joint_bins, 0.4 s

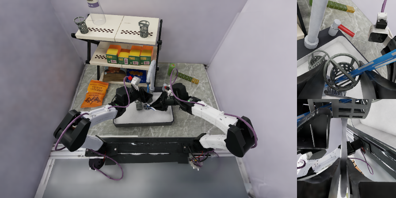R joints 32 74 45 -7 -36 78, 217 -14 190, 24 85 -47, -29 -40 -87, 13. L joints -37 83 38 36 16 -24, 314 9 183, 61 -78 -14, -66 -60 45, 57. Camera -131 33 864, 51 -3 -86, -3 -100 2

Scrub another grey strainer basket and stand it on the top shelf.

128 106 113 128 128 129 0 128 128 129 128 127 127 47
